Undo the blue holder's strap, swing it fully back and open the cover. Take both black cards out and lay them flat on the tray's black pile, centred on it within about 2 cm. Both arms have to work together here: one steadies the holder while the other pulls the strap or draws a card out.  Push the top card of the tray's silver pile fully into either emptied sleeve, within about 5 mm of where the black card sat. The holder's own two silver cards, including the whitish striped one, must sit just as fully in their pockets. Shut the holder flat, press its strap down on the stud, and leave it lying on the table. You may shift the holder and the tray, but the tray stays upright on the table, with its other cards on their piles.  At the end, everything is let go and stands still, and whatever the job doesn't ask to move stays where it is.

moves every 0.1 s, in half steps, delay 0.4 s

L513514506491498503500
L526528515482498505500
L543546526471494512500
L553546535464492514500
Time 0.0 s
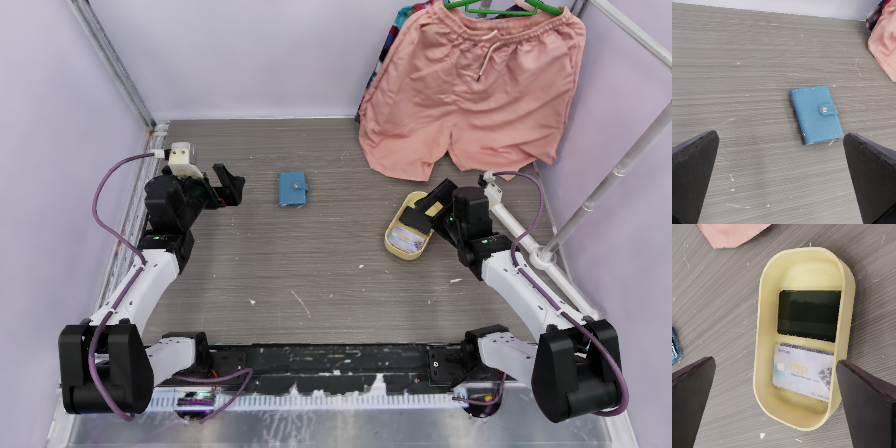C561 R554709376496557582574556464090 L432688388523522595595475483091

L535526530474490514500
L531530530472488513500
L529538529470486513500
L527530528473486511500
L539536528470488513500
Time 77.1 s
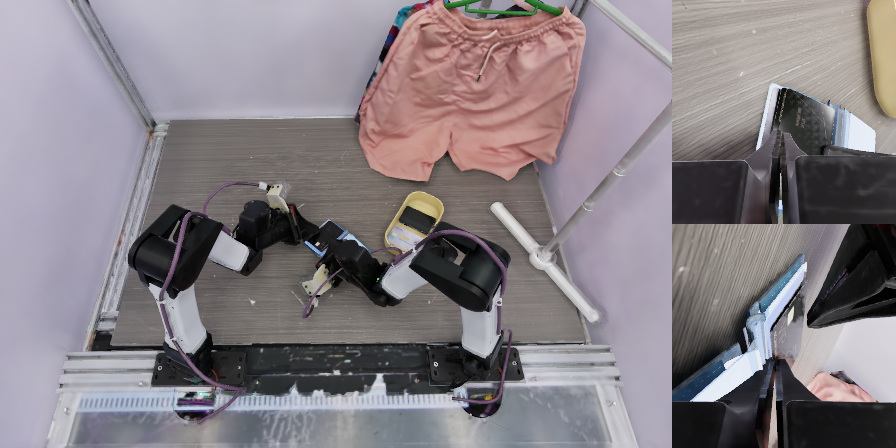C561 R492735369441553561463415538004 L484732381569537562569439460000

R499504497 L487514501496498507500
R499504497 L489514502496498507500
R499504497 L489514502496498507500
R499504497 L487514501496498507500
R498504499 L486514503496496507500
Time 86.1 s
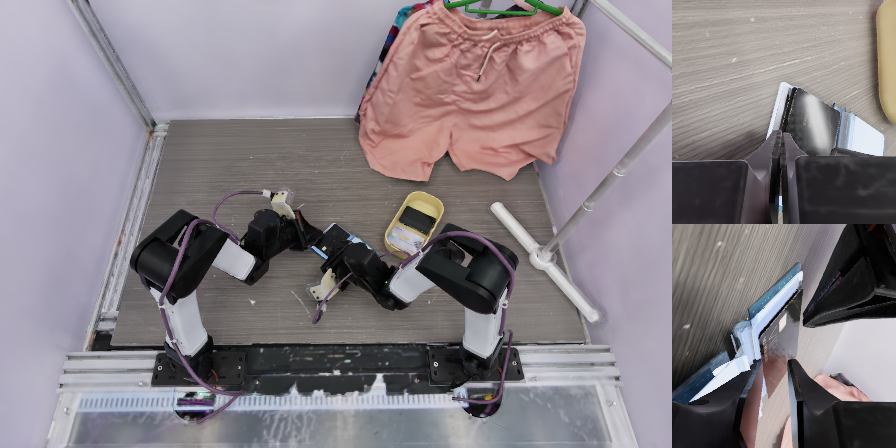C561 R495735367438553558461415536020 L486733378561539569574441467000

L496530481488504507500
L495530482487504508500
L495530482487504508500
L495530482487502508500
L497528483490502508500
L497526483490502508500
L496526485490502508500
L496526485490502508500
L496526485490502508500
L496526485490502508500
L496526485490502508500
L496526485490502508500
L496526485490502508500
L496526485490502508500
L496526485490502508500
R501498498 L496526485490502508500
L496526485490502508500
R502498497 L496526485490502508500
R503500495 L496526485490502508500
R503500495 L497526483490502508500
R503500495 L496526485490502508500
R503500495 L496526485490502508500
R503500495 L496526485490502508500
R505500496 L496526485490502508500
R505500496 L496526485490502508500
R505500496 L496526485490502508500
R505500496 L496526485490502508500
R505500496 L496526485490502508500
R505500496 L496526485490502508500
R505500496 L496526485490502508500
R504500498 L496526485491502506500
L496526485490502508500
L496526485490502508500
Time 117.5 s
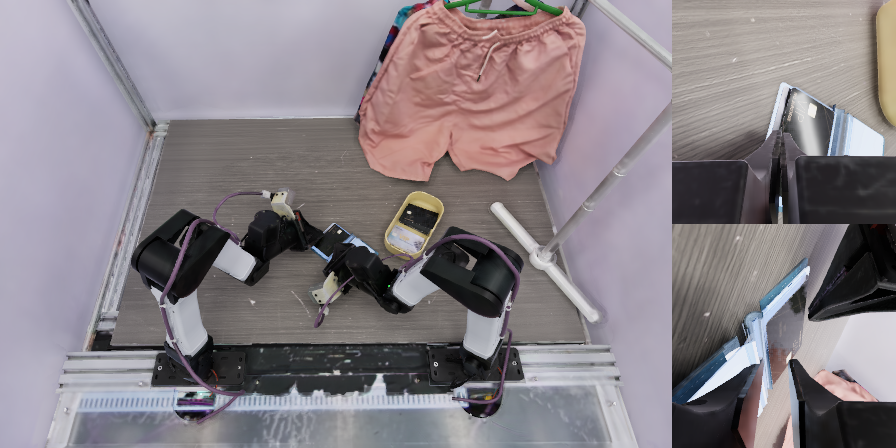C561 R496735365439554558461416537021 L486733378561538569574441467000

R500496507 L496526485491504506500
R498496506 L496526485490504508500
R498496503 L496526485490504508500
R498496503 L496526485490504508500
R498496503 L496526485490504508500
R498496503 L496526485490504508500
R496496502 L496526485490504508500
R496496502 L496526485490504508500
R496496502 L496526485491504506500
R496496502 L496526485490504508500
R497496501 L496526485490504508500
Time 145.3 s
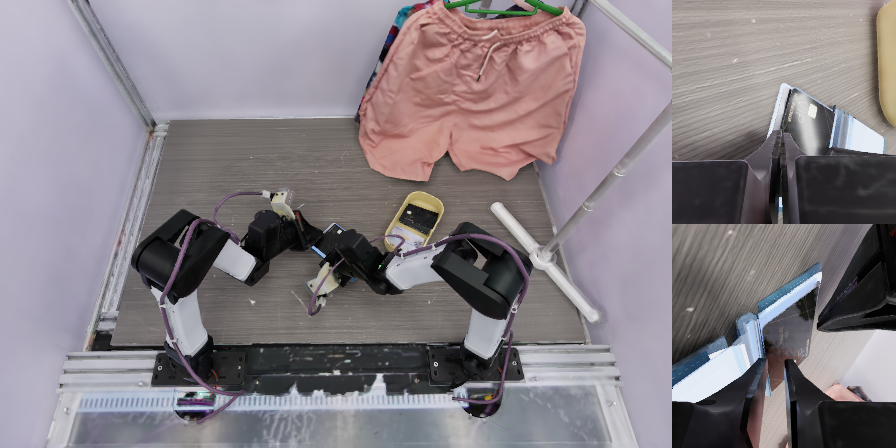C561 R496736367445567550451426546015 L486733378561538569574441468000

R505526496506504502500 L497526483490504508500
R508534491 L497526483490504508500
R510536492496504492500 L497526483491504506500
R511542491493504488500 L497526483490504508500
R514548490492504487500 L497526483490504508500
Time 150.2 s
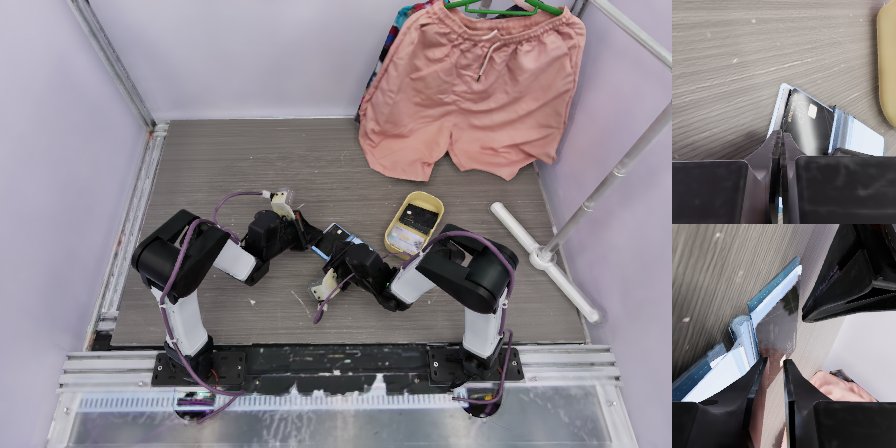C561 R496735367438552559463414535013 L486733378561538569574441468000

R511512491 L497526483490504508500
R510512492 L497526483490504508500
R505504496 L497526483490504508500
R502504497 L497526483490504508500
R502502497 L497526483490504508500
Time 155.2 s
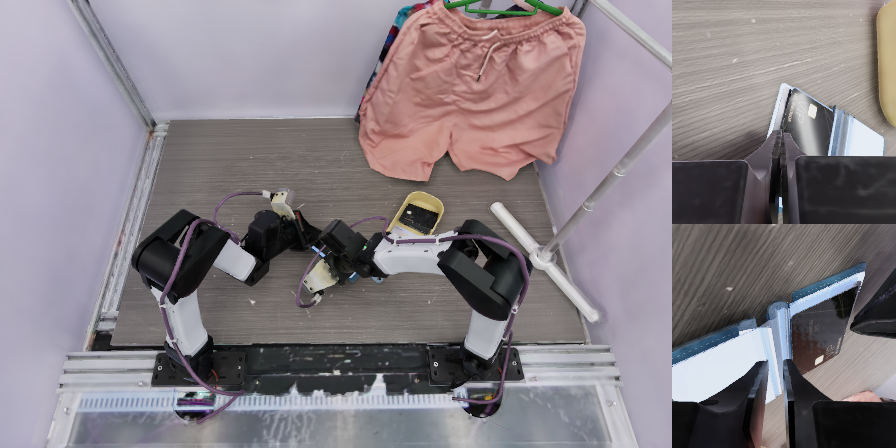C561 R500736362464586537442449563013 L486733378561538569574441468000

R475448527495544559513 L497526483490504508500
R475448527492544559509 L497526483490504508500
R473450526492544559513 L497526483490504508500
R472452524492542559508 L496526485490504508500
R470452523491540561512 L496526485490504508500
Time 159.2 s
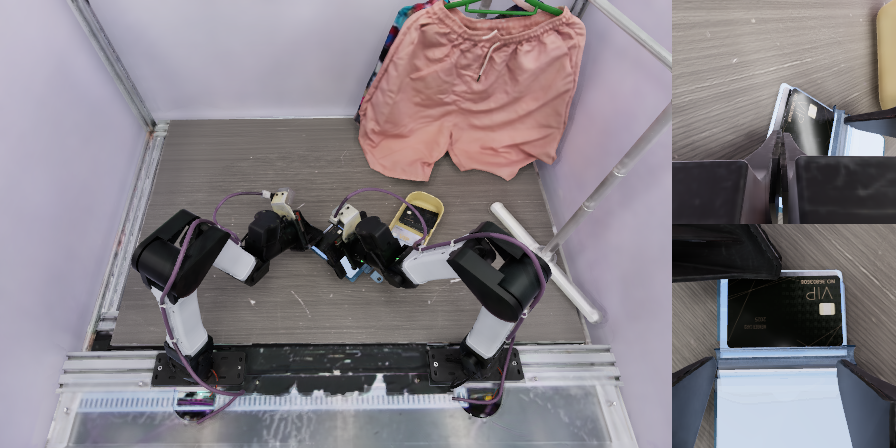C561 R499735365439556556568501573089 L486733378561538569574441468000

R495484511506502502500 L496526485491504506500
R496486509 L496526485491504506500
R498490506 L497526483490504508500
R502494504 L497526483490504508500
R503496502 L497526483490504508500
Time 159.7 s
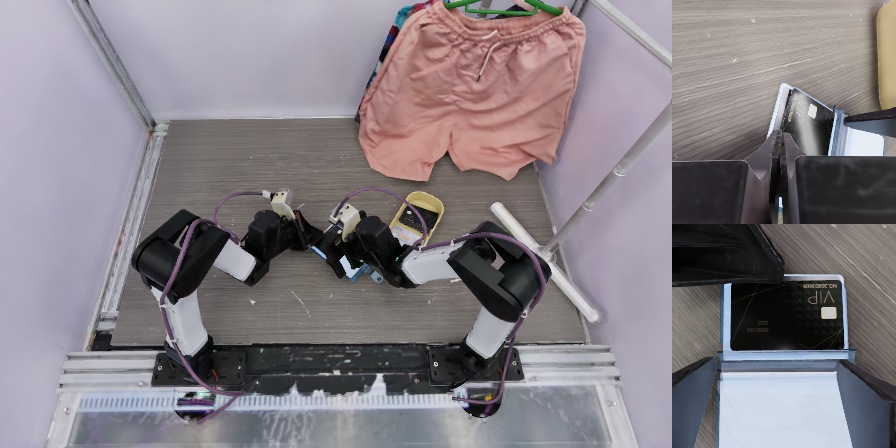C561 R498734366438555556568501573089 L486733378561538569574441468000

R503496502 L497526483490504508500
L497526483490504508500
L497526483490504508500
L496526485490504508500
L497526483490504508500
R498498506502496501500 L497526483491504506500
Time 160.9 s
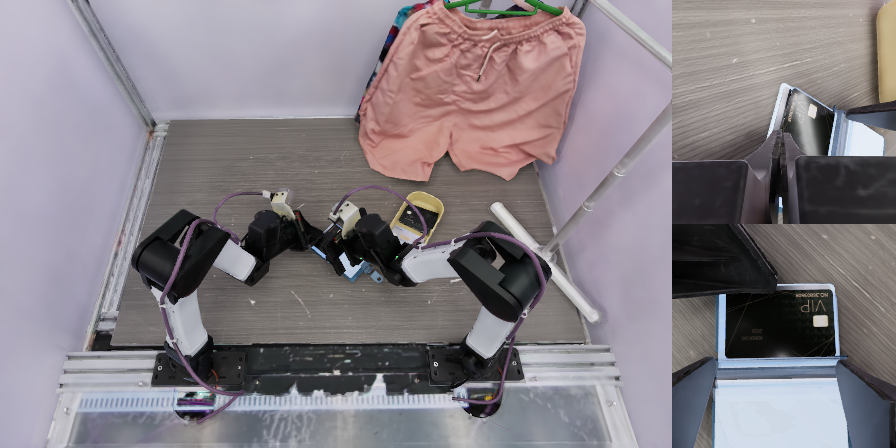C561 R498732368439553558569500573089 L486733378561538569574441468000

R494522494494492498500 L497526483490504508500
R494522491494494498500 L497526483490504508500
R494520494494494498500 L497526483490504508500
R497522493494494498500 L497526483490504508500
R497518493495496497500 L496526485491504506500
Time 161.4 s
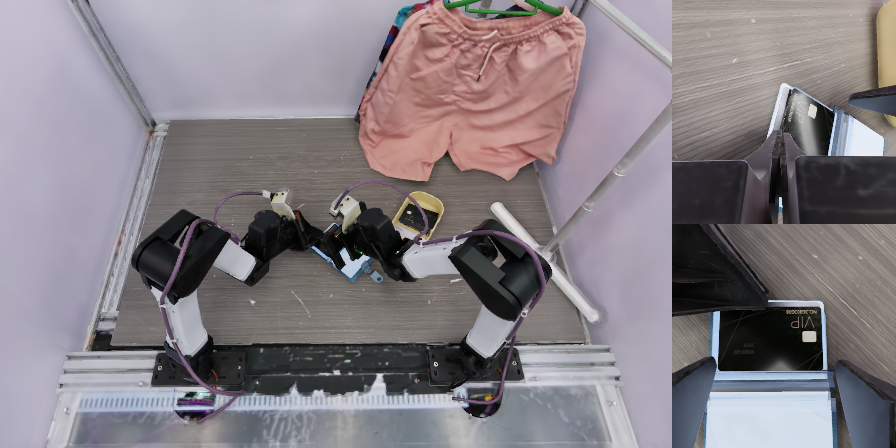C561 R498730370437551558568499574089 L486733378561538569574441468000

R498510496 L497526483490504508500
R498502499 L497526483490504508500
L496526485490504508500
R501504496 L497526483490504508500
R502506497 L497526483490504508500
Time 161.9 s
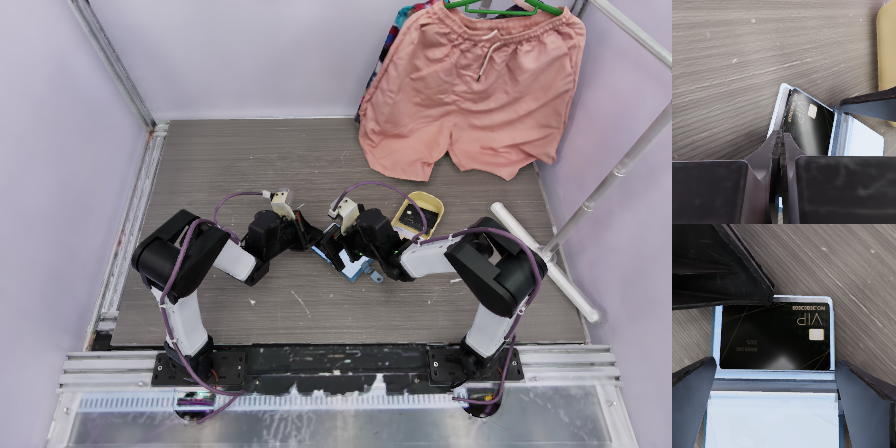C561 R497733370436553556566500575089 L486733378561538569574441468000

R502504497 L497526483490504508500
R502504497 L497526483490504508500
R502504497 L497526483490504508500
R502504497 L497526483490504508500
R501504498 L496526485490504508500
L497526483490504508500
R501506498 L497526483490504508500
R501510498 L497526483490504508500
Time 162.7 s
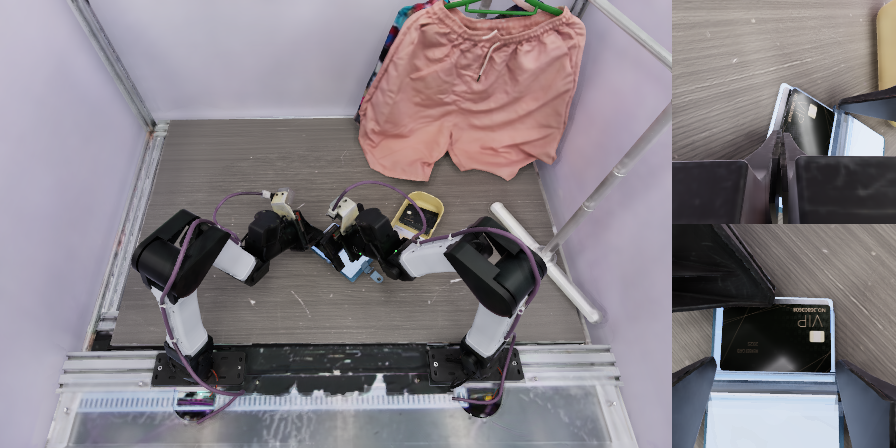C561 R497733370436553556566500575089 L486733378561538569574441468000

R501512498 L497526483490504508500
R503514499 L497526483490504508500
R503518499 L496526485490504508500
R504522498 L497526483490504508500
R506524494 L497526483490504508500
R508528491 L497526483491504506500
R509530489 L497526483490504508500
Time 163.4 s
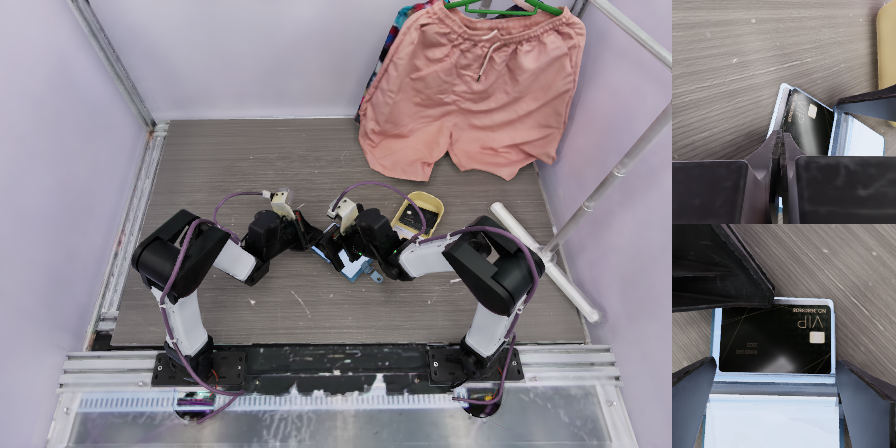C561 R497733370436553556566500576089 L486733378561538569574441468000

R509530489 L497526483490504508500
R512530489495500497500 L497526483490504508500
R513530487493500496500 L497526483490504508500
R514530486493500496500 L497526483490504508500
R516530484492500494500 L497526483490504508500
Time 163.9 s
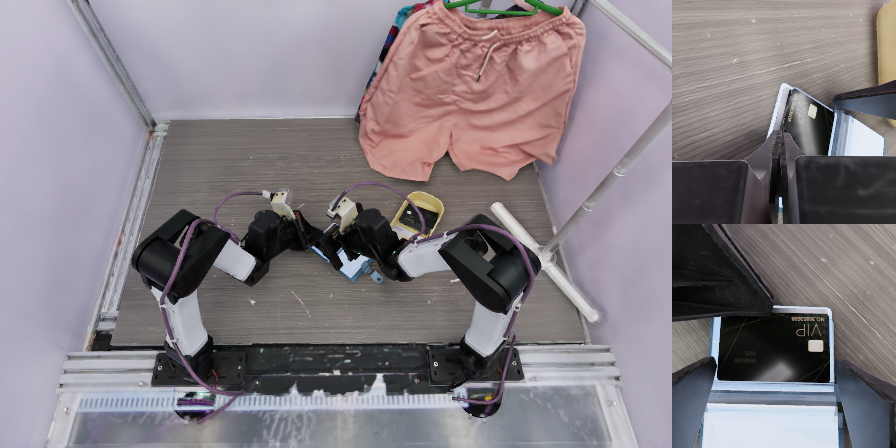C561 R496733371435550557566499576089 L486733378561538569574441468000

R516530484492502494500 L497526483490504508500
R516530484492502494500 L497526483491504506500
R516530484491502492500 L497526483490504508500
R516530484491500492500 L497526483490504508500
R516530484489500491500 L497526483490504508500
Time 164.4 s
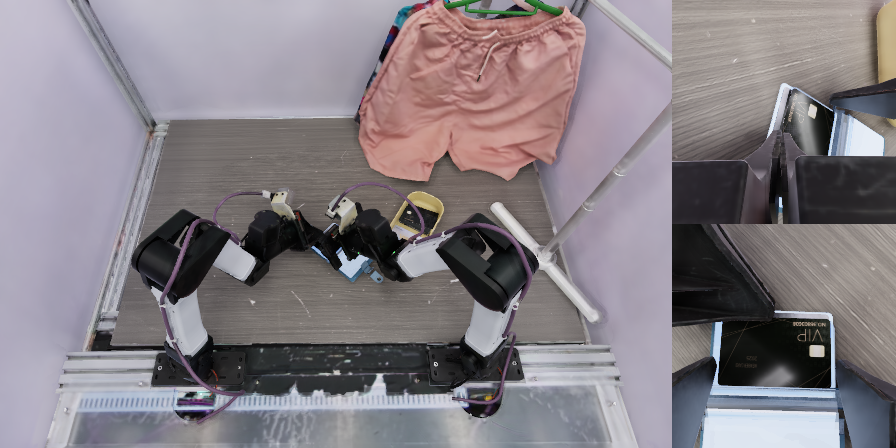C561 R495733372434549557565499576089 L486733378561538569574441468000

R516528484489500491500 L497526483490504508500
R513526484491500492500 L497526483491504506500
R513526484491500492500 L497526483491504506500
R513526484491500492500 L497526483490504508500
R513526487491500492500 L497526483490504508500
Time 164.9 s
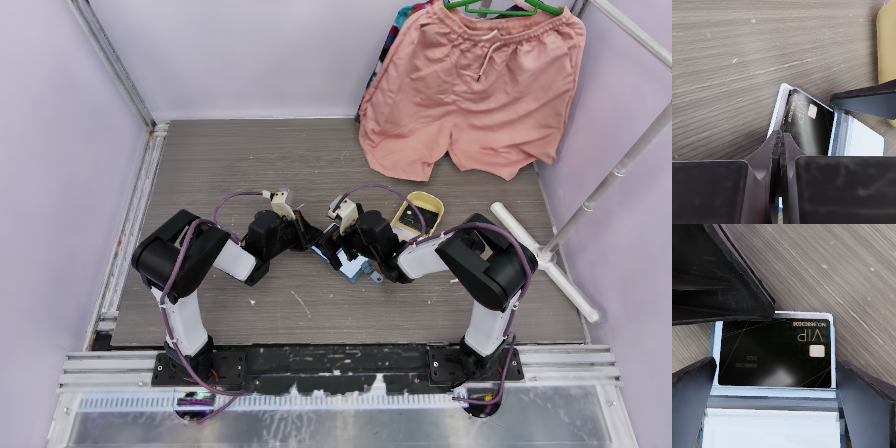C561 R495733371433547558565499576089 L486733378561538569574441468000

R513526487491500492500 L497526483490504508500
R513526487491500492500 L497526483491504506500
R513526484491500492500 L497526483491504506500
R513526484491500492500 L497526483490504508500
R513526484491500492500 L497526483490504508500
R513526487491500492500 L497526483490504508500
R514512486491500492500 L497526483490504508500
R516500484491500492500 L497526483491504506500
R519502479491500492500 L497526483490504508500
R522504478491500492500 L497526483490504508500
R517508482493500496500 L497526483490504508500
R512514489 L497526483490504508500
R511514491 L497526483490504508500
R507514493 L497526483490504508500
R504516498 L497526483490504508500
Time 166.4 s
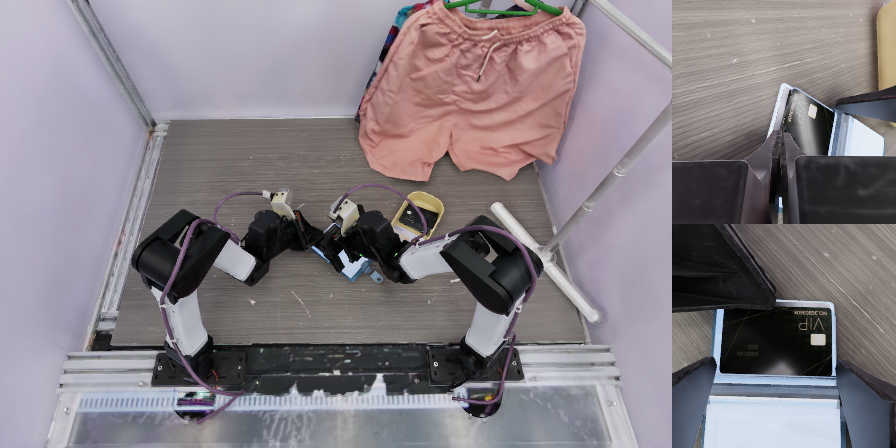C561 R497733370435550556565500576089 L486733378561538569574441468000

R500516500 L497526483490504508500
R498516503 L497526483490504508500
R498516503 L497526483490504508500
R498516503 L497526483490504508500
R499516502495500497500 L497526483490504508500
R499516502495500497500 L497526483491504506500
R499516502495500497500 L497526483490504508500
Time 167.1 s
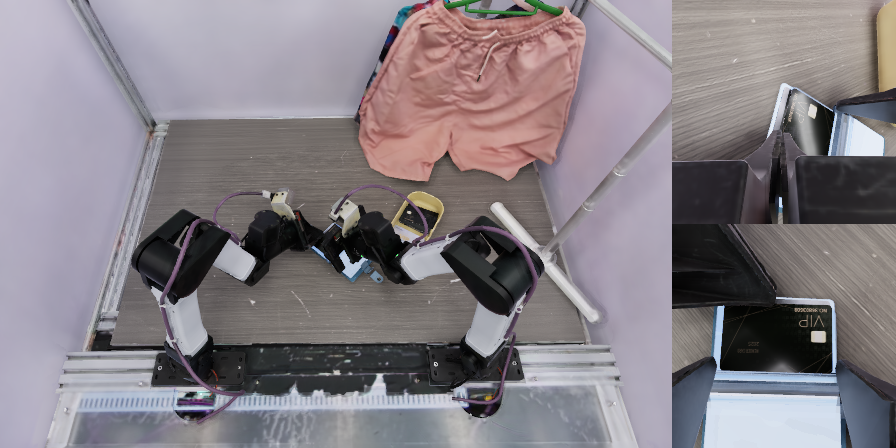C561 R497733370434550557565500576089 L486733378561538569574441468000

R500516500495502497500 L497526483490504508500
R500516500493502496500 L497526483490504508500
R500516500493502496500 L497526483490504508500
R500516500493500496500 L497526483490504508500
R500516500493500496500 L497526483490504508500
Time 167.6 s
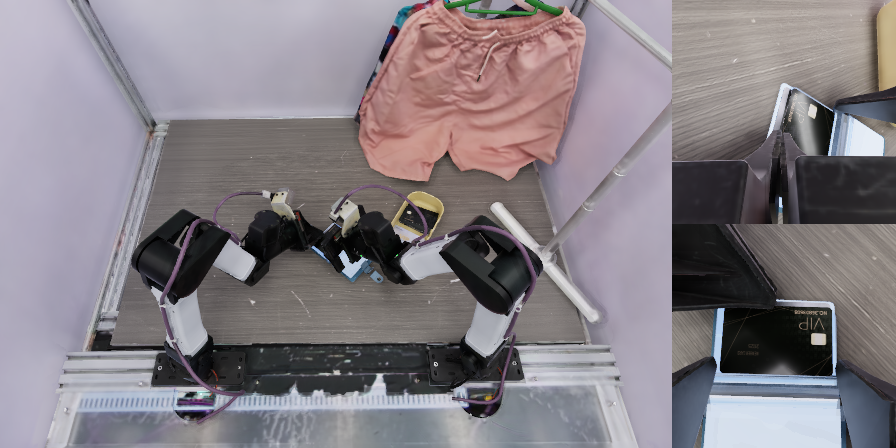C561 R496733370434549557565500576089 L486733378561538569574441468000

R500516500493500496500 L497526483490504508500
R500516500493500496500 L497526483490504508500
R500516500493500496500 L497526483490504508500
R504514498500502500500 L497526483490504508500
R509512494504502505500 L497526483491504506500
R514510490508500513500 L497526483490504508500
R516510487512500518500 L497526483490504508500
R515510488508500513500 L497526483490504508500
R512512493509500511500 L497526483490504508500
R509514494508500510500 L497526483490504508500
R508514496505502511500 L497526483490504508500
R507514497503502509500 L497526483491504506500
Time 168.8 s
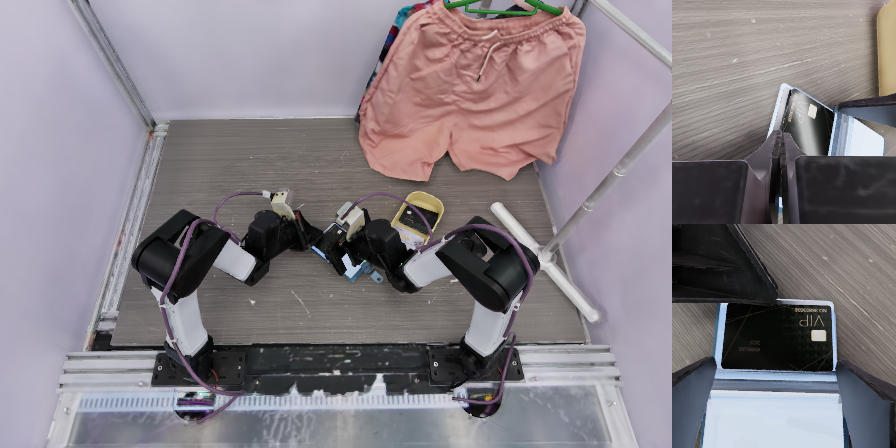C561 R497733369431540560565499576089 L486733378561538569574441468000

R507514497 L497526483490504508500
R506514499 L497526483490504508500
R504512501493502500500 L497526483490504508500
R503512502494500498500 L497526483490504508500
R499512504494500498500 L497526483490504508500
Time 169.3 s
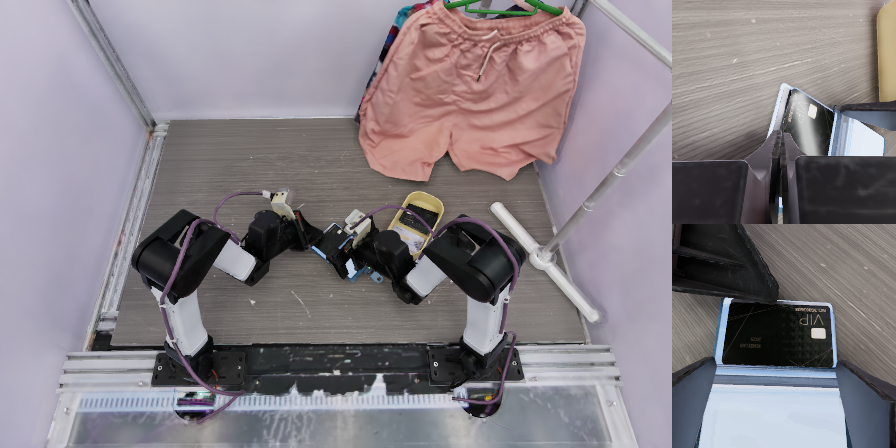C561 R498733368428529563565498576089 L486733378561538569574441468000

R497512508494500498500 L497526483490504508500
R493512510494502498500 L497526483490504508500
R491512513494502498500 L497526483490504508500
R491512513494502498500 L497526483490504508500
R491510513494500498500 L497526483491504506500
R489510512494500498500 L497526483490504508500
R491510513494500498500 L497526483490504508500
R491510513494502498500 L497526483490504508500
R491510513494502498500 L497526483490504508500
R491510513494502498500 L497526483490504508500
R491510513494500498500 L497526483490504508500
R491510513494500498500 L497526483490504508500
R491510513494500498500 L497526483490504508500
R491510513494502498500 L497526483490504508500
R491510513494502498500 L497526483490504508500
R491510513494502498500 L497526483490504508500
R496496507491502496500 L497526483490504508500
R500484500490500493500 L497526483490504508500
R501478498488498485500 L497526483490504508500
R501472498492494480500 L497526483490504508500
R498462503500486471500 L497526483491504506500
R497458505507478461500 L497526483490504508500
R497452505511472454500 L497526483490512508500
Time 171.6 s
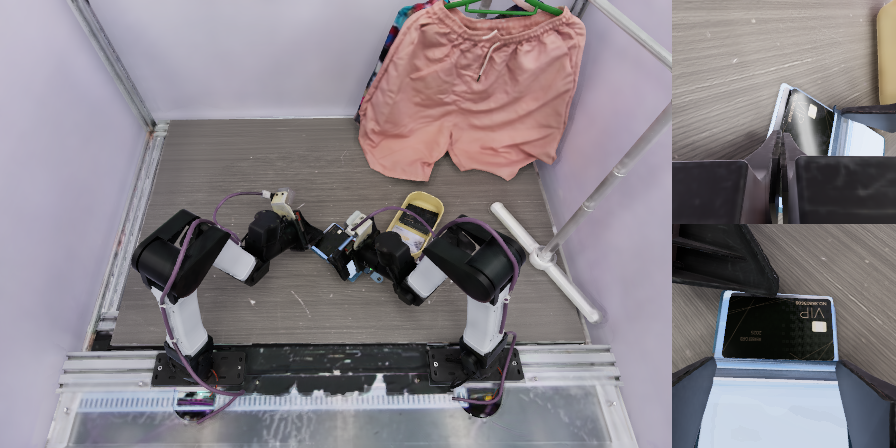C561 R499734367429533562565499576089 L486733378561538569574441468000

R498448503515470452500 L496526485490520508500
R497446505515468452500 L498526484490532508500
R498442506518468452500 L498526484490544508500
R496440509519468453495 L499526483492550509500
R499438512521468454495 L497526483493552507500
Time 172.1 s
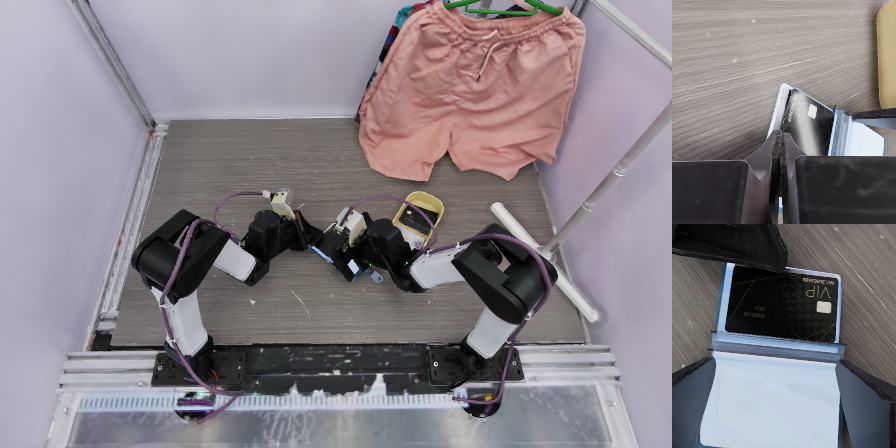C561 R502733365434553553558492581089 L486733378561538569574441467000

R499438516522468457495 L495526482494546508500
R499436523523470458500 L495526482494542508500
R493436529525464466500 L493524481496532509500
R480436537525456476500 L491526482496526509500
R472436542525450483500 L491526482494518508500
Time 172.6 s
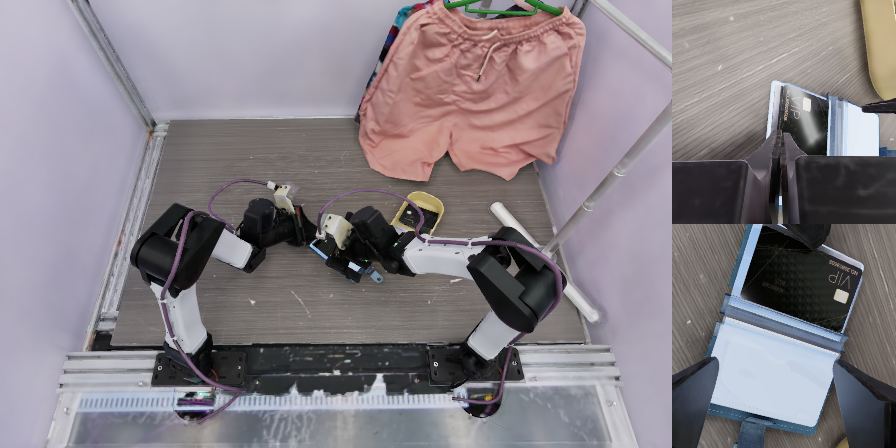C561 R504733361446574540536478591085 L487733379575539554565440453000

R463432548527446492500 L489526483494512508500
R453426553528444497500 L489526483493508507500
R447426554528442502500 L489526483493506507500
R448430557526442501500 L489526483491506506500
R448434557525442502500 L489526483491506506500
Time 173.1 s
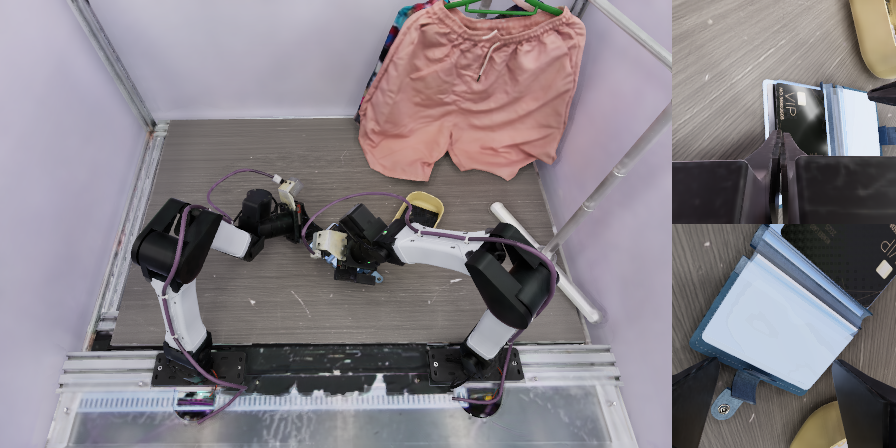C561 R511734357464590526505474596084 L488733379582539543558441443000

R451438556525444502500 L489526483490506508500
R456440559526444501500 L489526483490504508500
R462444561528444497500 L488526485490504508500
R463446562528444494500 L488526485491504506500
R467448564528444494504 L487526487493502507500
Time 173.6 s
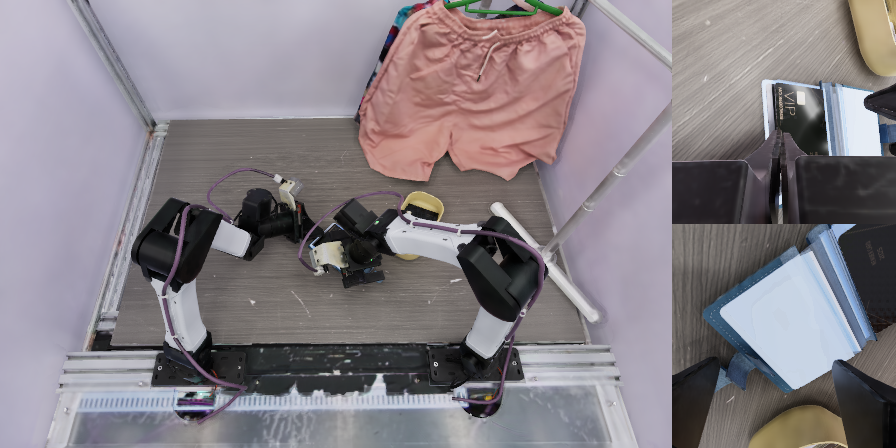C561 R511734356470595512470478593084 L488733378582539542557442442000

R468450566529444493500 L487526487493502507500
R468452566529444493500 L486526488493500507500
R470452567530444491500 L486526488493500507500
R470456567527448489500 L488524489493500507500
R467458567522452488500 L489518491494500506500
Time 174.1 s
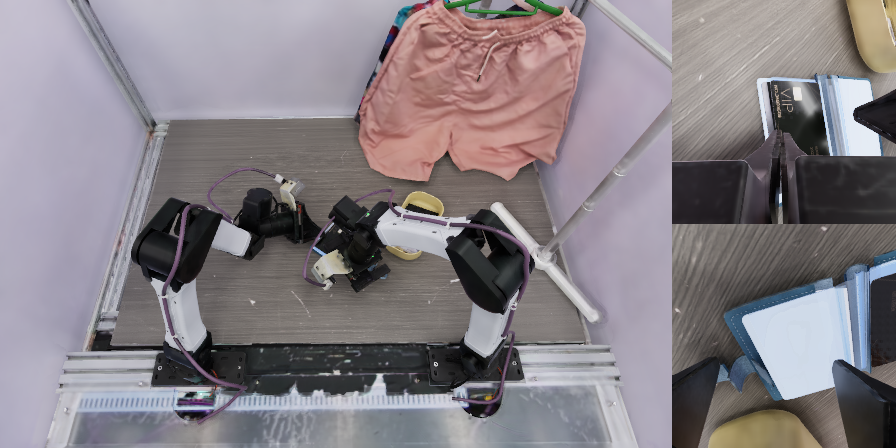C561 R511735355479598501440486579086 L488733378583539540556442441000

R466458569525466495500 L491518492494500506500
R466460573523474494500 L491518492494500506500
R466462573520480492500 L491518492494500506500
R464466572520482492500 L491518492494498506500
R464470569521484494500 L491518492494498506500
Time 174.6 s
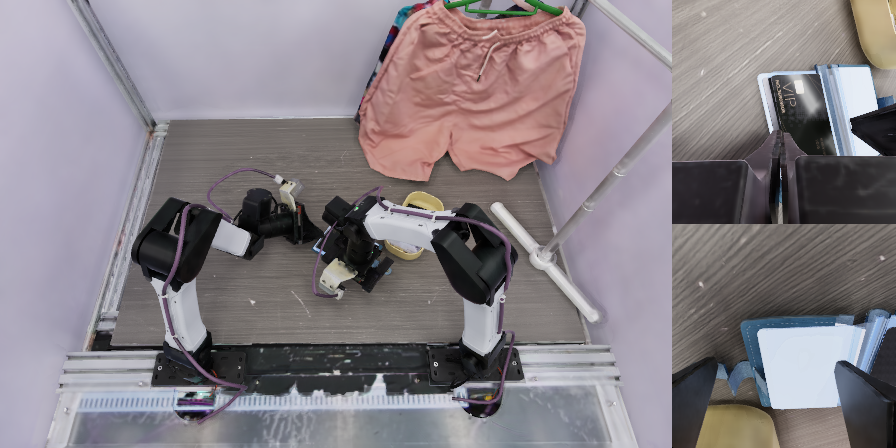C561 R513737355493599492419499558087 L487734377583540540556442441000

R465474568525484502500 L491518492494498506500
R464476569526484508500 L491518492494500506500
R464478569528486512500 L491518492494500506500
R464478569528486512500 L491518492494500506500
R464478569528486512500 L491518492494498506500
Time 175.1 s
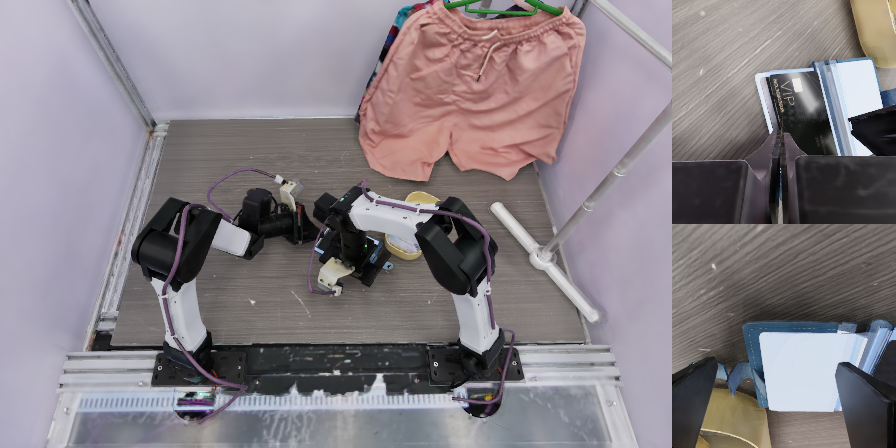C561 R513736355506599486416513553088 L487734377583540539556442441000

R464478569528488512500 L491518492494498506500
R463480567529490514500 L491518492494498506500
R462480561526494515500 L491518492494498506500
R460480560527496518500 L491518492492498504500
R461482556524498518500 L491518492492498504500
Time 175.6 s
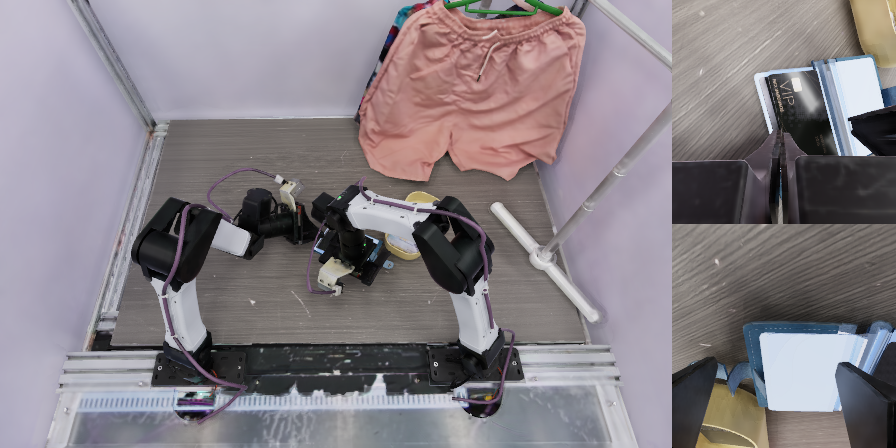C561 R513735356509599485415515550088 L487734377583540539556442441000

R461482544519502518500 L491518492492498504500
R471486522509504516500 L491518492492498504500
R486494493498504511500 L491518492492498504500
R497500476492504504500 L491518492492498504500
R501500474491504503500 L491518492492498504500
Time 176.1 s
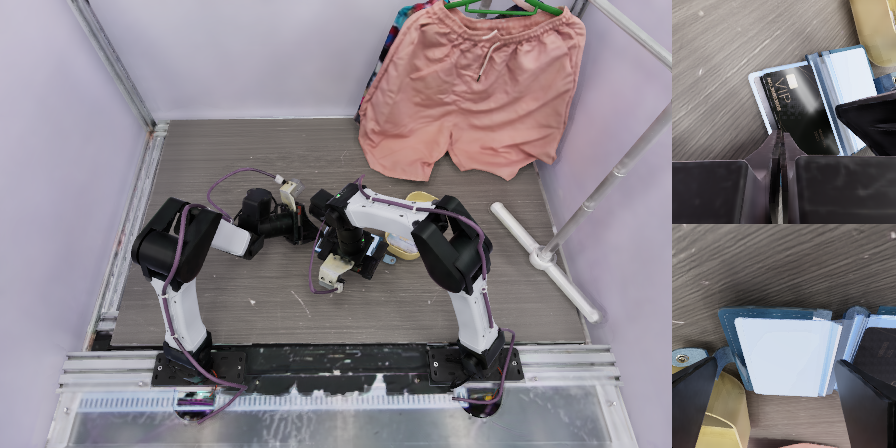C561 R511734363508600496412509546088 L487734377583540539556442441000

R503500473490504501500 L491518492492498504500
R504500476492504502500 L491518492492498504500
R506498480494504498500 L491518492492498504500
R508498484 L491518492492498504500
R509498489 L491518492492498504500
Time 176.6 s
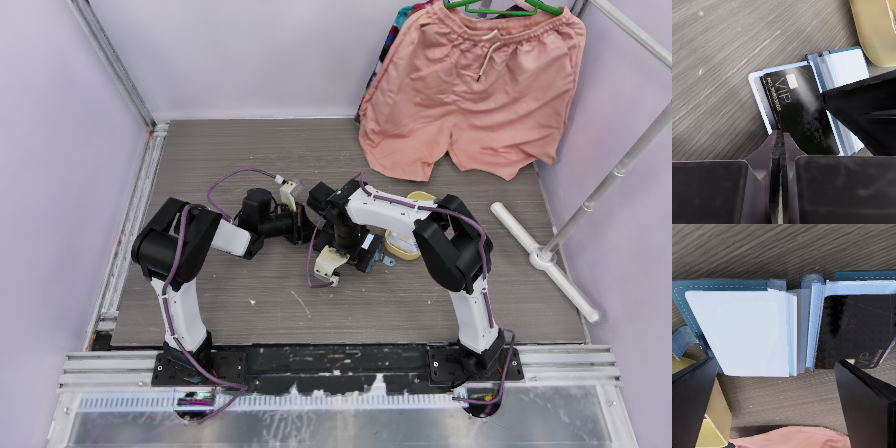C561 R508733367503600501411502546088 L487734377583540539556442440000

R506498494 L491518492492498504500
R502498497 L490518493492496504500
L490518493492496504500
L490518493492498504500
L491518492492498504500
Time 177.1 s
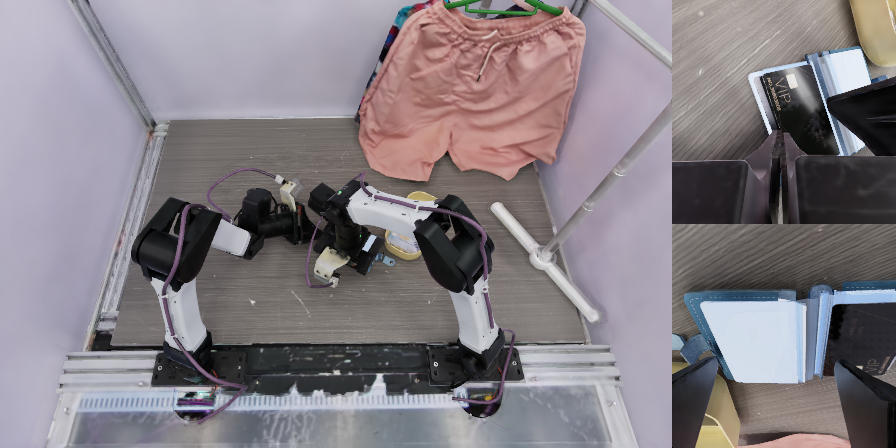C561 R509733365503600498413503549088 L487734377583540539556442440000

L491518492492498504500
L490518493492498504500
R499500497502506501500 L491518492492498504500
R500500493502514504500 L491518492492496504500
R499500487504520505500 L490518493494496506500
R495500489504524508500 L490518493492498504500
R491502496504522508500 L491518492492498504500
R490506501504518508500 L491518492492498504500
R491512503504512505500 L491518492492498504500
R491516503504506505500 L491518492492498504500
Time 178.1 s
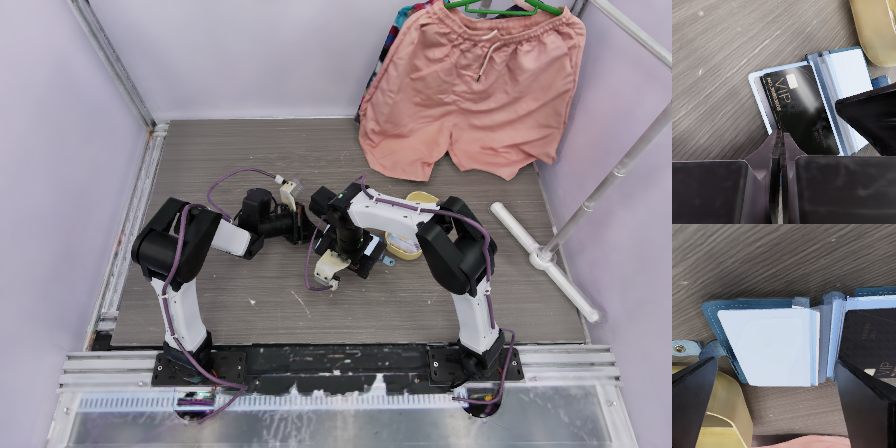C561 R510733362503600498415504553088 L487734377583540539556442440000

R489518505504504505500 L491518492492498504500
R488518507504502505500 L491518492492498504500
R490518508 L490518493492496504500
R489518509 L490518493492496504500
R490520508 L491518492492498504500
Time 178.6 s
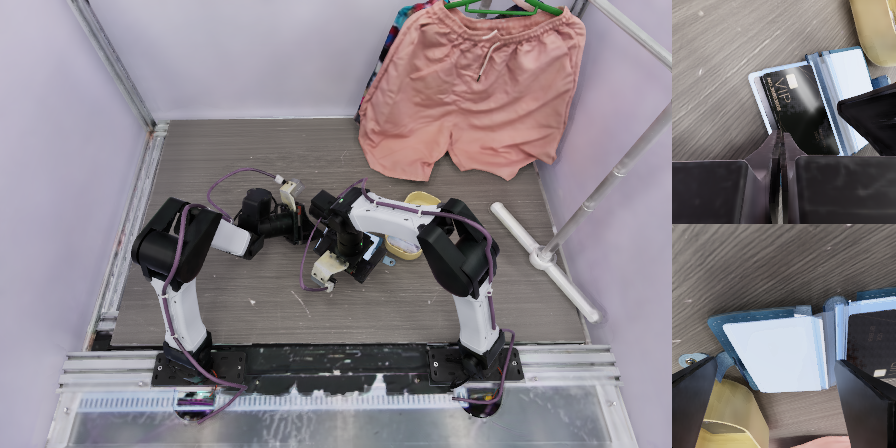C561 R511735361502600499420502560088 L487734377583540539556442440000

R490522508 L491518492492498504500
R491524506 L491518492492498504500
R491526506 L491518492492498504500
R494524506 L491518492492498504500
R494522506 L491518492492498504500
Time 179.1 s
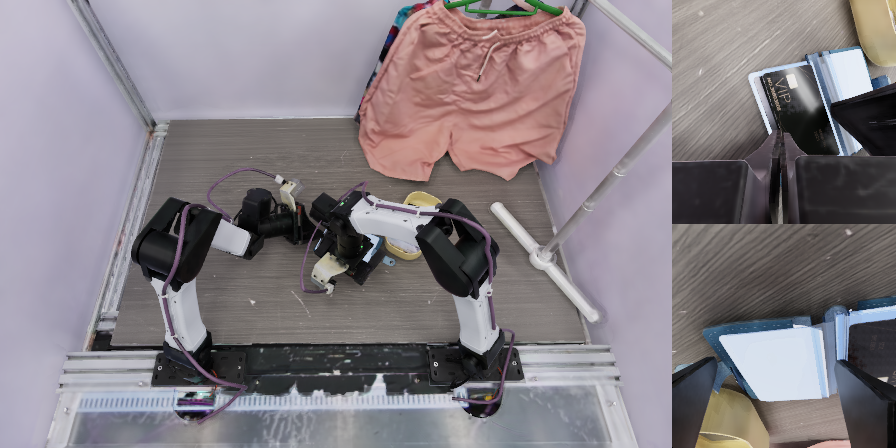C561 R510737361501600500420501560088 L487734377583540539556442440000

R494520506 L490518493492496504500
R495518504 L490518493492496504500
R495518504 L490518493492496504500
R495518504 L491518492492498504500
R496518502 L491518492492498504500
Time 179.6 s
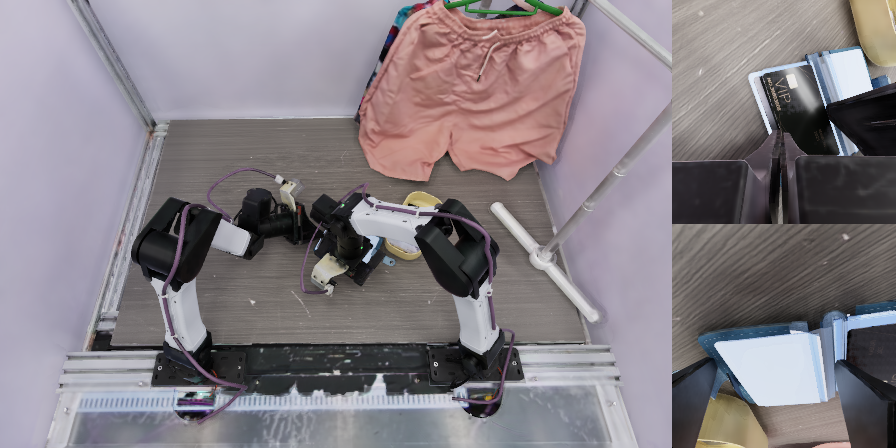C561 R510738361500600501420500560088 L487734377583540539556442440000

R496518502 L491518492492498504500
R496516502 L491518492492498504500
R495514504 L491518492492498504500
R495514504 L491518492492498504500
R495514504 L491518492492498504500
R495514504 L490518493492498504500
R495514504 L490518493492496504500
R495514504 L490518493492496504500
R496514502 L490518493494496506500
R495514504 L491518492492498504500
R495514504 L491518492492498504500
R495514504 L491518492492498504500
R497502505 L491518492492498504500
R497490505 L491518492492498504500
R496484507 L491518492492498504500
R493478507 L491518492492498504500
R491480511 L491518492492498504500
R489484512 L491518492492498504500
R489490512 L490518493492498504500
R488494511 L490518493492496504500
R488494511 L490518493494496506500
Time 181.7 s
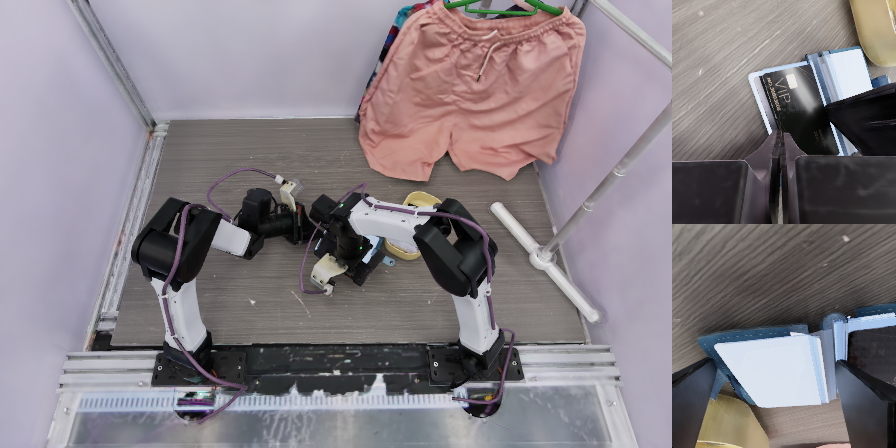C561 R510738361501600500421501561088 L487734377583540539556442440000

R489494512 L490518493494496506500
R488494511 L491518492492498504500
R491494511 L491518492492498504500
R489494512 L491518492492498504500
R489494512 L491518492492498504500
R489494509 L491518492492498504500
R489494509 L491518492492498504500
R489496509 L491518492492498504500
R489496509 L491518492492498504500
